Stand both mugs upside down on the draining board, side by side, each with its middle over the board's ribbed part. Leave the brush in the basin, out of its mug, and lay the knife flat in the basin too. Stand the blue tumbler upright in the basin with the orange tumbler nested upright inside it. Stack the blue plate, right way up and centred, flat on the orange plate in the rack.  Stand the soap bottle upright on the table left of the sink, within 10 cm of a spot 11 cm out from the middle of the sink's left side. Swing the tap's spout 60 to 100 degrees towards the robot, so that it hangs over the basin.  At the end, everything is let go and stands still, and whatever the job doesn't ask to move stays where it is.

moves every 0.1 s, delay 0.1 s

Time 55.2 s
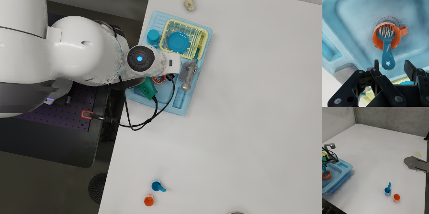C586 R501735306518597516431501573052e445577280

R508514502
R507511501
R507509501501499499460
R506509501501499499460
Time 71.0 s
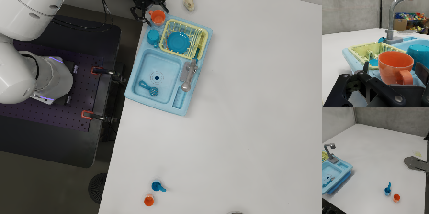C586 R499732352564507423423503437086e451624347

R495498497
R495499498
R496500499
R496500499
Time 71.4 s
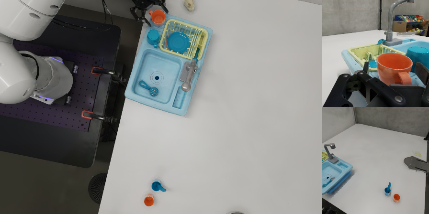C586 R498731352563506423423503437086e451625347

R498500499
hold
hold
R500500498
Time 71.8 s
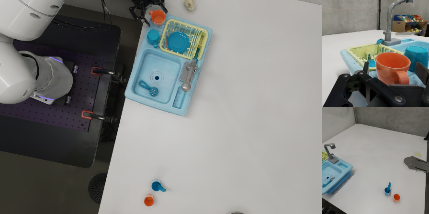C586 R497731352562506422422502438086e451625347

hold
hold
R500500499500500500460
R500500499500499500460
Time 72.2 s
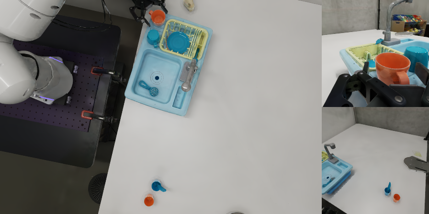C586 R498731352562506422421502438084e451625346

R500500500500499500460
R500500500500499500460
R497493498503499497460
R495487497505500494460
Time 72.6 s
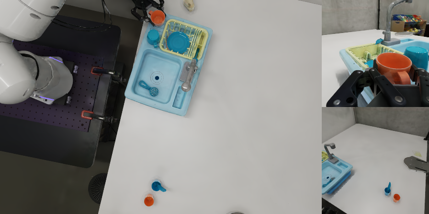C586 R497731352562506422421502438057e451625346

R495475496516501480460
R496464496526502468460
R500459497536503456490
R504457498542503448490
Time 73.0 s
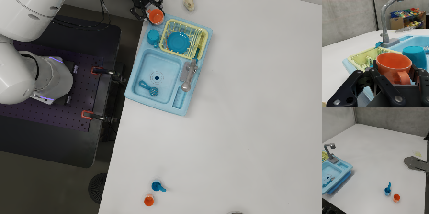C586 R496727352561506421423527442057e451622346

R504464497545503444490
R503472496546504442490
R501482495547504441490
R500488495548504441490
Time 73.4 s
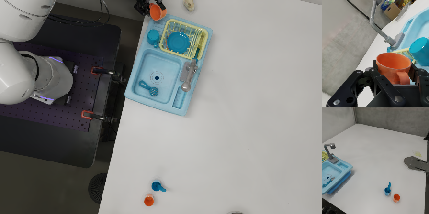C586 R497718352561506421454584471056e450615344

R500493495548503440490e487484504
R501496495548503440490e486486506
R502499496548503440490
R502501498548503440490
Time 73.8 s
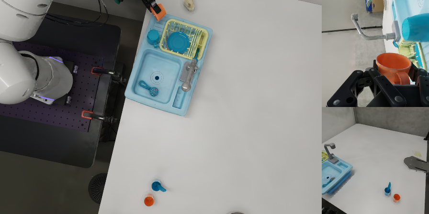C586 R497717351561506421512598517056e449613344

R501503499548503440490
R502504500548503440490
R502512500545503444490
R502519501542502448490
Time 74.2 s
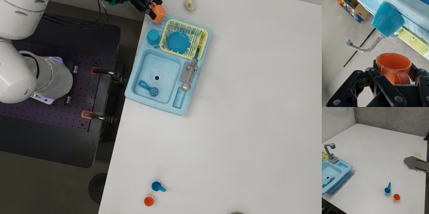C586 R497720350561506421568547556056e446613347

R502525501533502460490
R502530502525501470490
R503523506515500480490e403512561
R505512515510497484490e415513550
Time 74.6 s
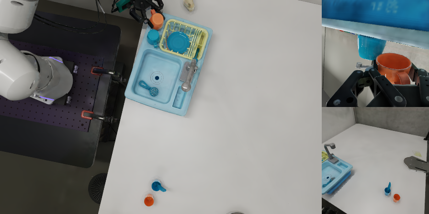C586 R496728346559508420579513560056e439615353

R506506521507496488490
R506508516505497493490
R508510506504499496490
R512509500503500498490e492508505
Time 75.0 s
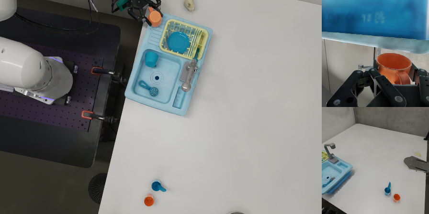C586 R495730351562506422578501563056e421618364

R512505500503500499490e493505504
R509503503503499499490
R506501506
R504500507
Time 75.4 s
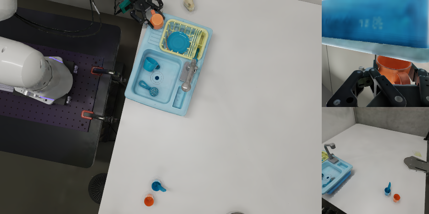C586 R497731349562506422579500562056e420619364

R503500506
R502500504
R502500501
R502501499
